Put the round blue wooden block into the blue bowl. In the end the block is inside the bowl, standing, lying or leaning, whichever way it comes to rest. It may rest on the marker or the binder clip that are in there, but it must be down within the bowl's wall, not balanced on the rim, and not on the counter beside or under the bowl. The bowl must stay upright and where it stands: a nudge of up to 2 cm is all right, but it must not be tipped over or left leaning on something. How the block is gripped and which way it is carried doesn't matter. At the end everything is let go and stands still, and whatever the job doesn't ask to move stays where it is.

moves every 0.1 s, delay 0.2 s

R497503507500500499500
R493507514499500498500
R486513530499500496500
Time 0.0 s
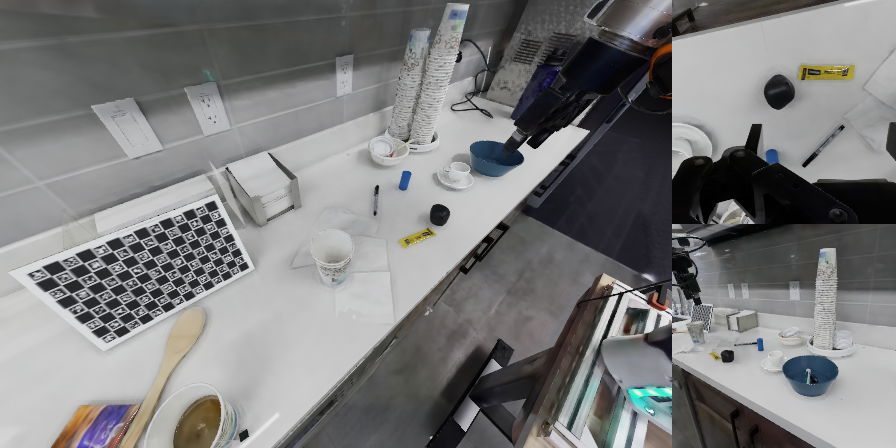C548 R584560347479597508414485451088e676479252

R479517544498500495500
R473523561498500493500
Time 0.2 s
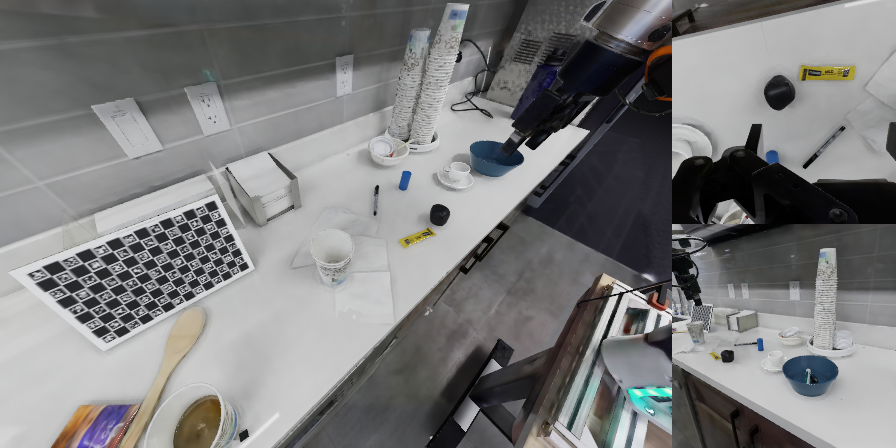C548 R584562348479598507414485451088e675478253

R469529573497500492500
R467533580497500491500
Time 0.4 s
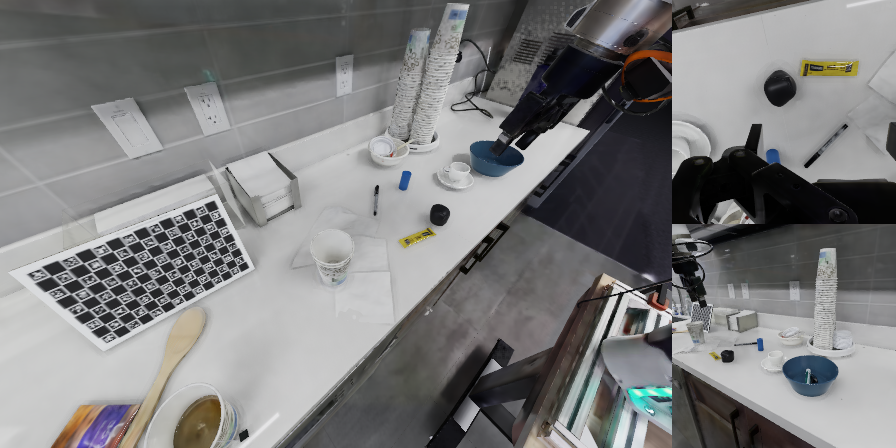C548 R581564352481598507414486451088e671477258

R465536583497500491500
R464538582497500491500
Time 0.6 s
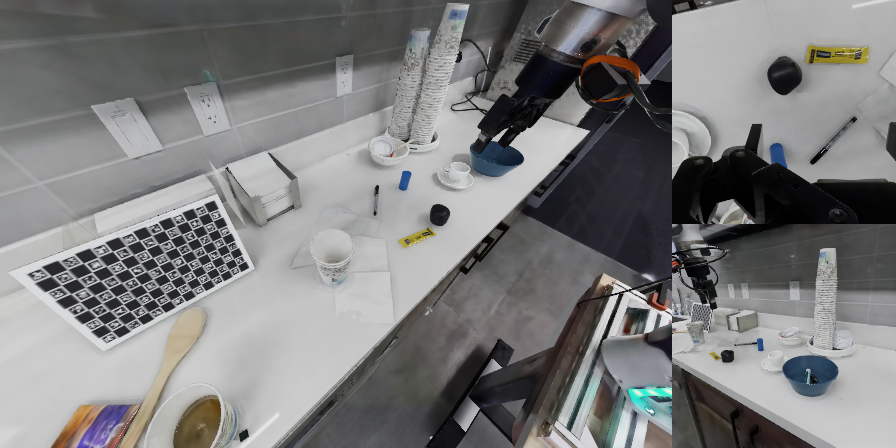C548 R577568360484598506413488452088e663475267

R464539581497499491500
R466542577498499492500
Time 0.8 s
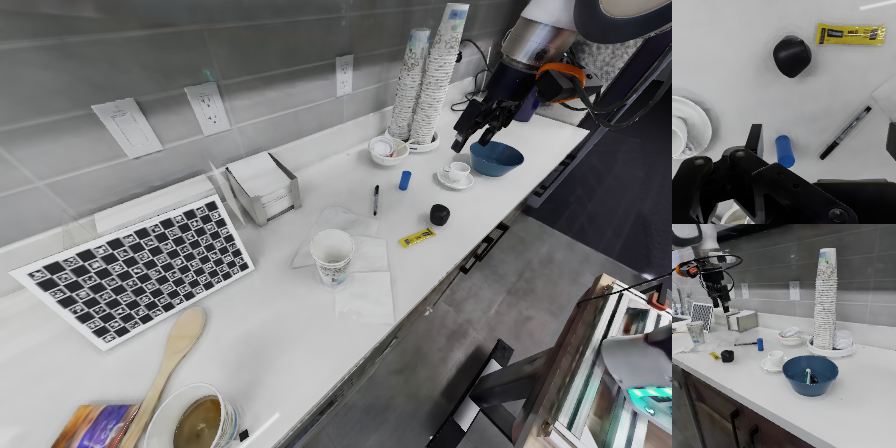C548 R573573370488599504412491453088e654475278

R469544573498499492500
R475543561497499492500
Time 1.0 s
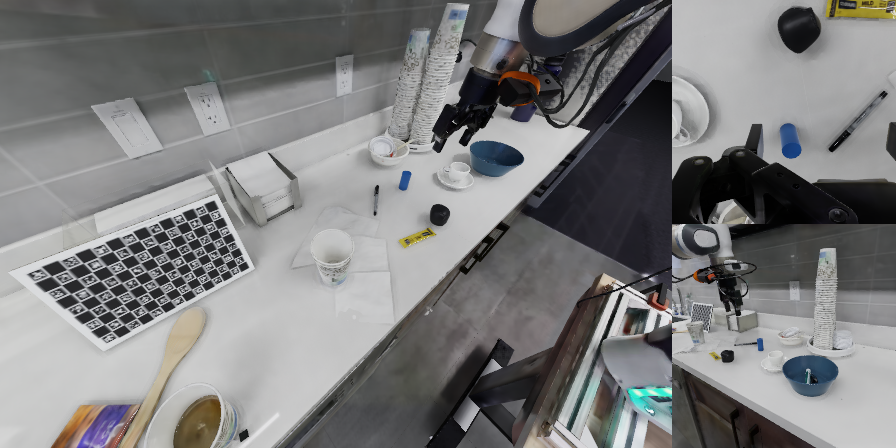C548 R568579381491600503412493453088e645477289

R480540551497500492500
R487532538498500494500
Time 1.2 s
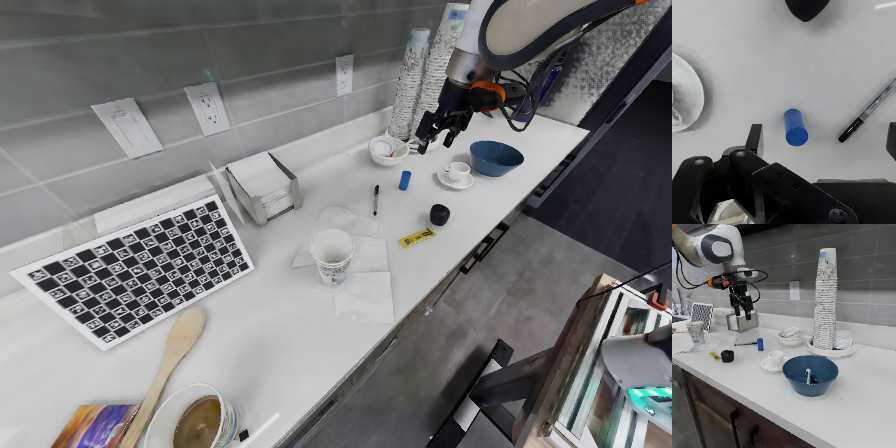C548 R564584388493600502412495453088e639480297

R491524528499500495500
R496512519499500497500
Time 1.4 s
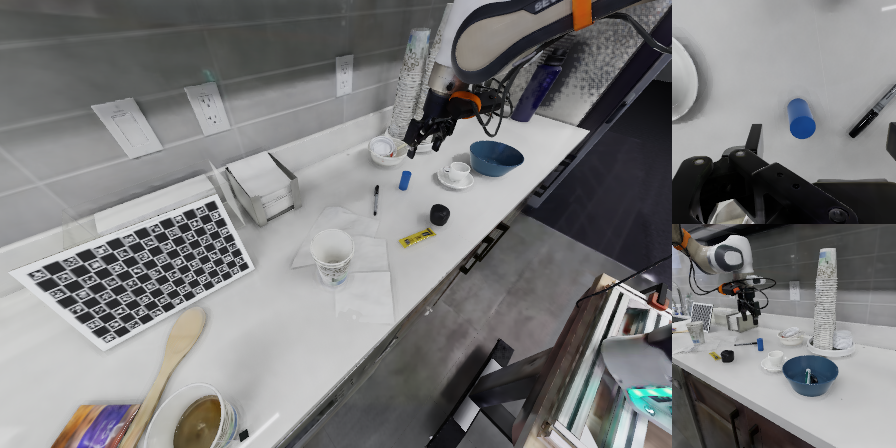C548 R560593396496600501412497453088e632486306

R499502512
R502496509
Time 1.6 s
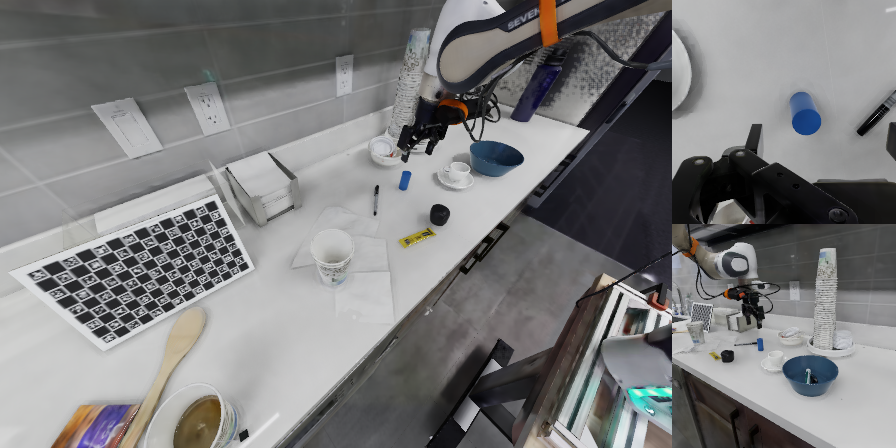C548 R558598399498600500412498453088e628490310

R503493506
R504494505
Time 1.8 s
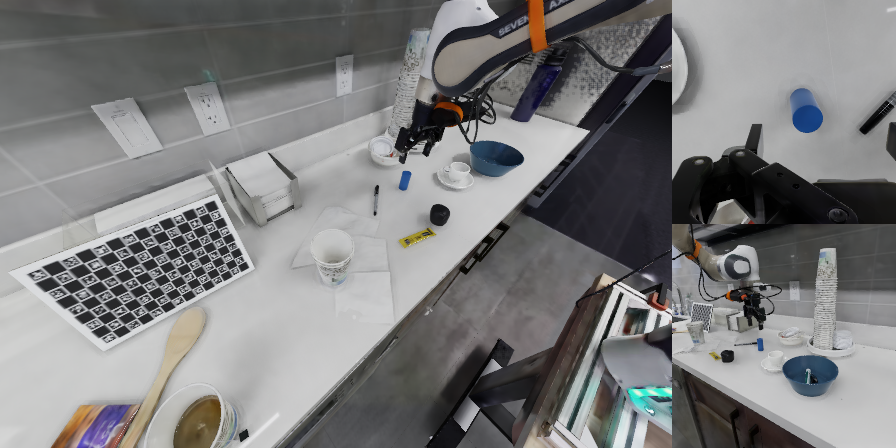C548 R558599400498600500412498453088e627491311

R504495504
R504497504
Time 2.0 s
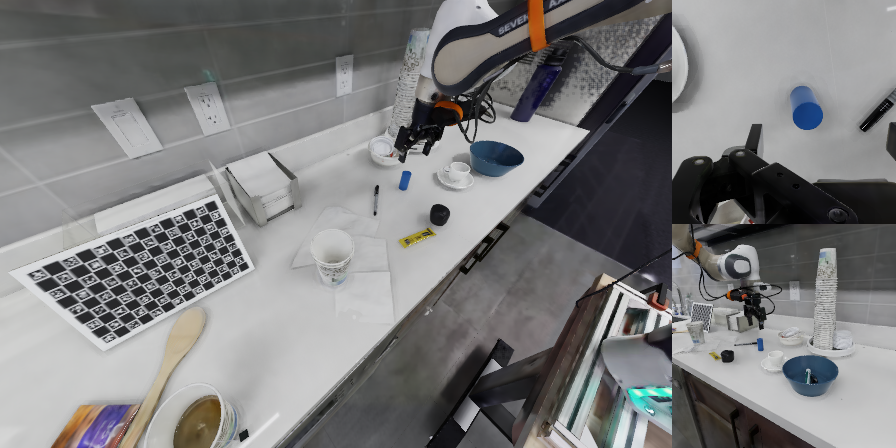C548 R558599401498600500412498453088e627491311

R502499503
R501500502
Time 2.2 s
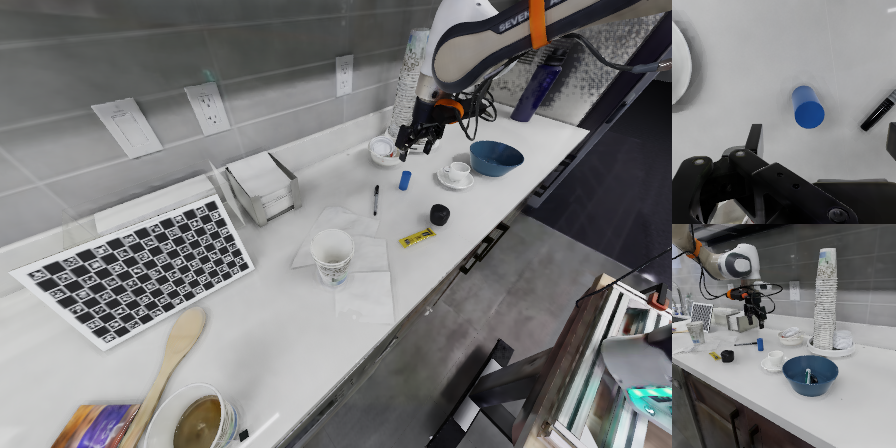C548 R558598401499600500412499453088e627491311

hold
hold
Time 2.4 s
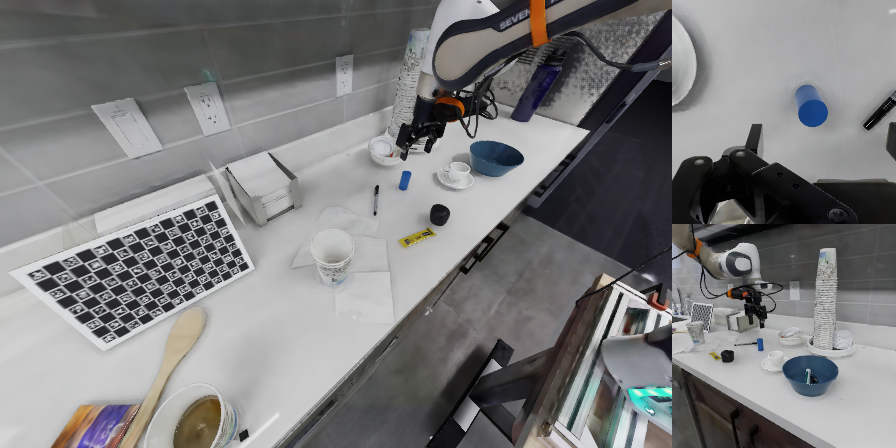C548 R559597402499600500412499453088e628491312

hold
hold
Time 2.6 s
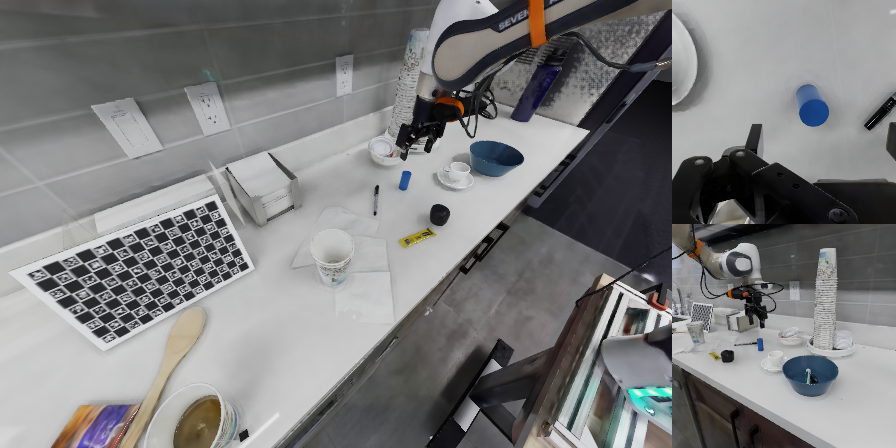C548 R559598402500600500412499453088e627491312

hold
hold
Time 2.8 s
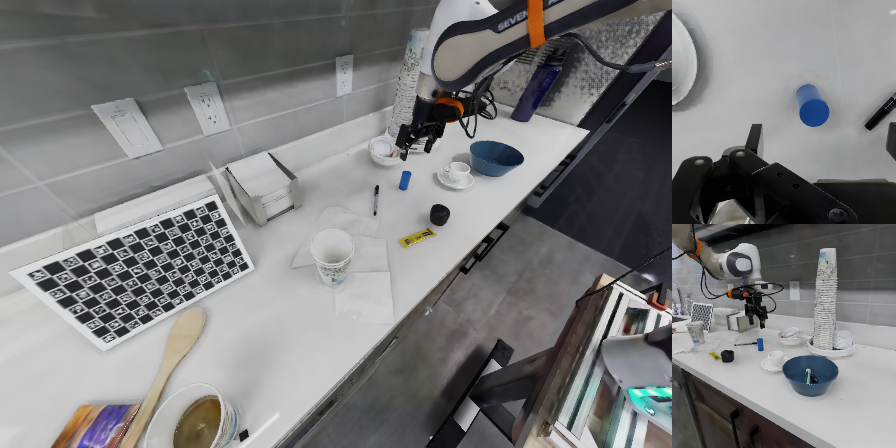C548 R559598402500600499412500453088e627491312

R498509501
R497519503
R496535504
R495547506
R494550507
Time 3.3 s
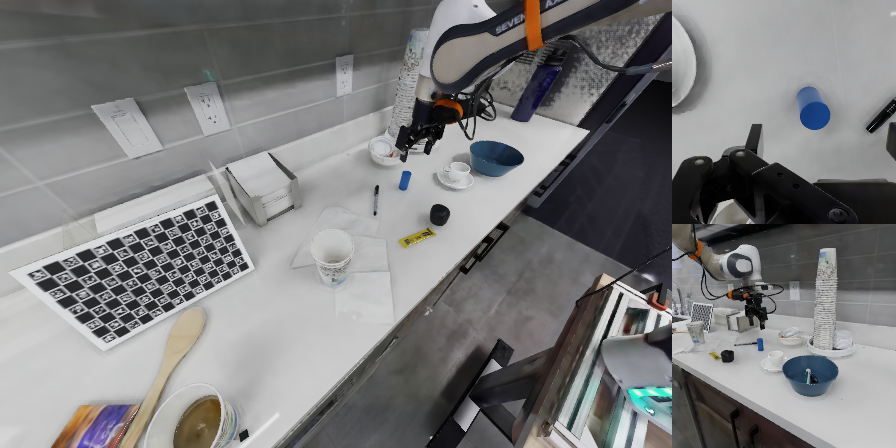C548 R559600402500600499412500453088e627492313

R495547506
R496536505
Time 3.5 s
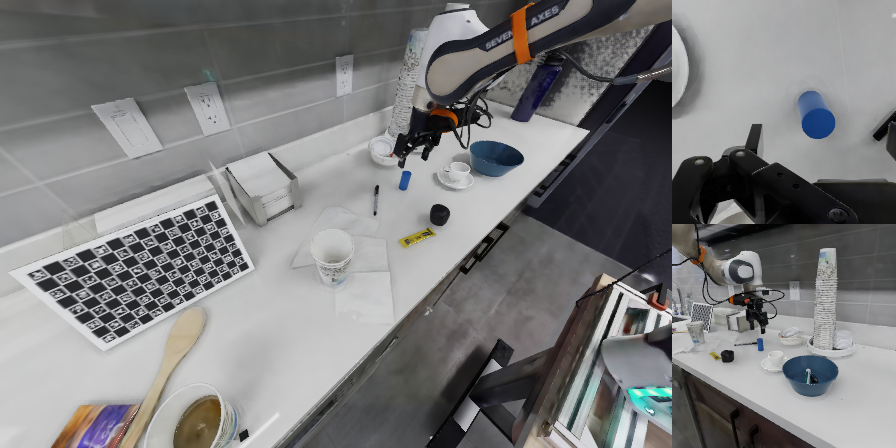C548 R558606402501600498412500453088e625494315

R497525504
R497513503
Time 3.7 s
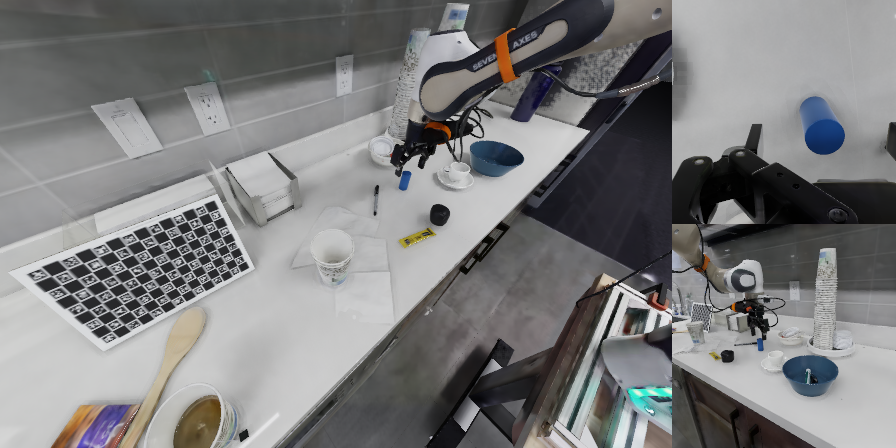C548 R558612403501600498412500453088e623497317

R497505503
R497500503
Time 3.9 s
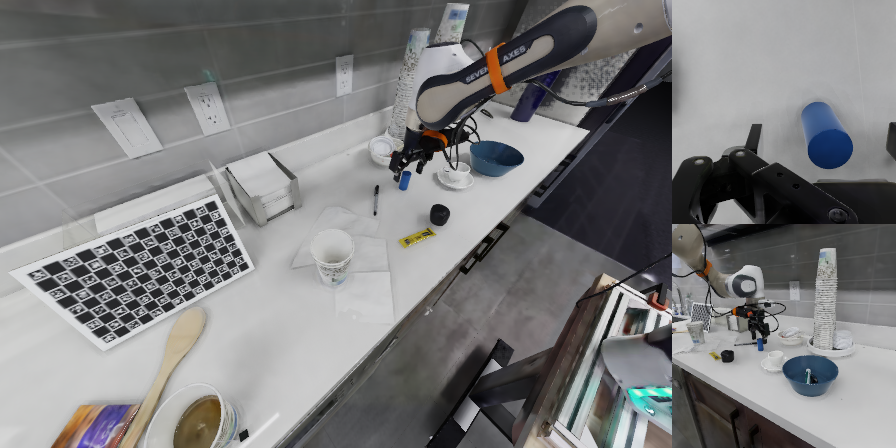C548 R558618403501600498412500453088e622499318

R498499503
R498499502
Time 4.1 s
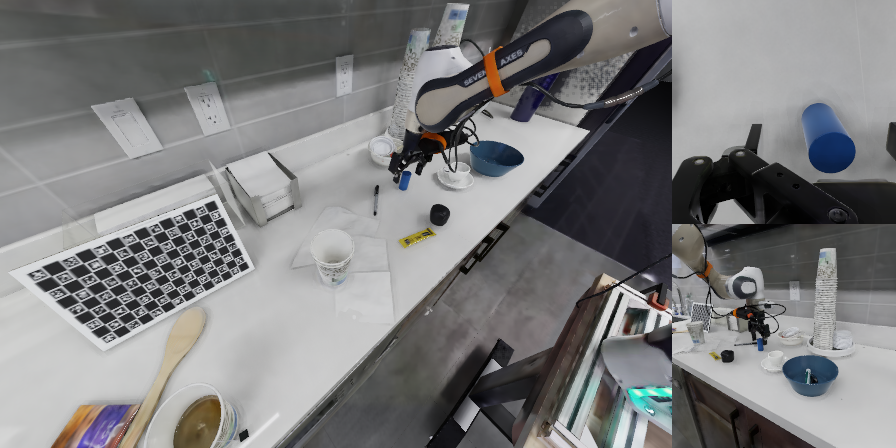C548 R558619403501600498412500453088e622499319

R498500502
hold
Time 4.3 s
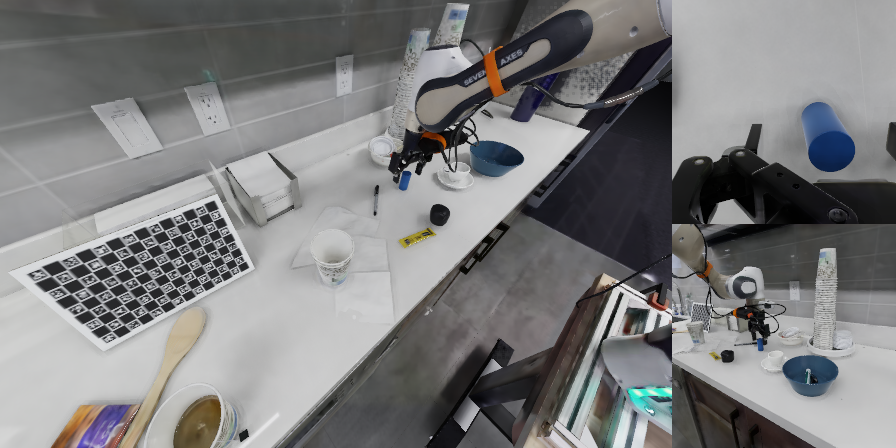C548 R558619403501600498412500453088e622499319

hold
R501501498
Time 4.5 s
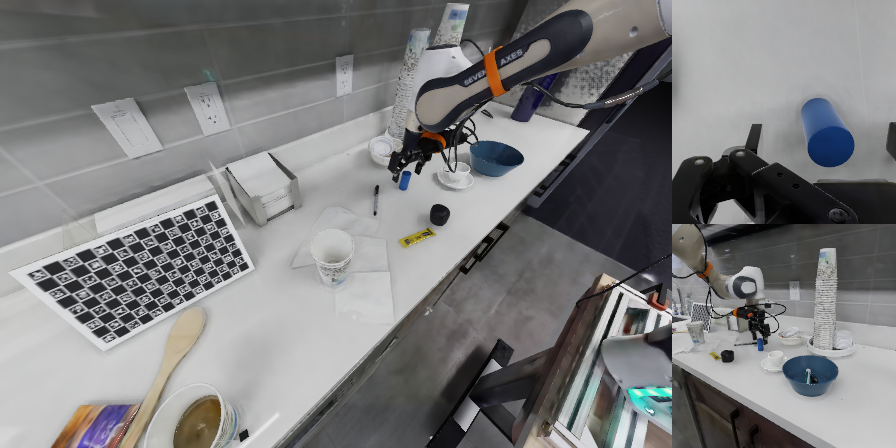C548 R557618404500600499412500453088e622499319

R501501498
R501501497
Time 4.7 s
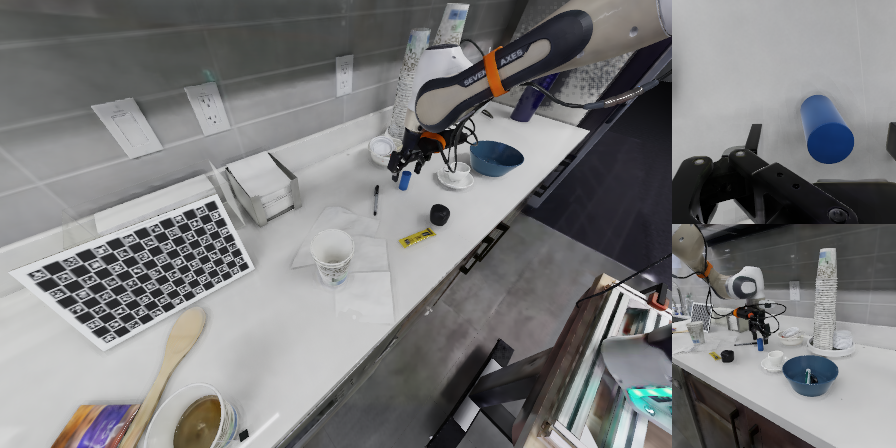C548 R557618404500600500412500453088e622499319

R501500498
R500499498
